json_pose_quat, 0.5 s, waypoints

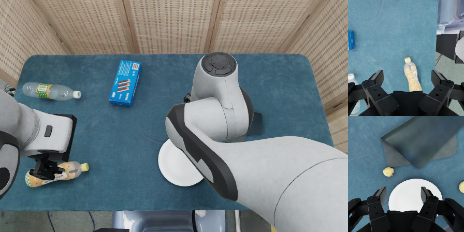R 480 -113 164, 1 0 -100, -65 -76 0, 61. L 327 253 300, -1 1 -100, -100 0 1, 85. Camera 230 -31 847, 35 1 -94, 3 -100 0
{"right": {"position": [0.480, -0.113, 0.164], "rotation": [0.000, -0.938, 0.347, -0.003], "gripper": 0.061}, "left": {"position": [0.327, 0.253, 0.300], "rotation": [0.000, 0.705, -0.709, -0.009], "gripper": 0.085}}

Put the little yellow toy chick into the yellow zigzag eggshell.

{"right": {"position": [0.522, -0.074, 0.070], "rotation": [0.001, -0.981, 0.195, 0.002]}}
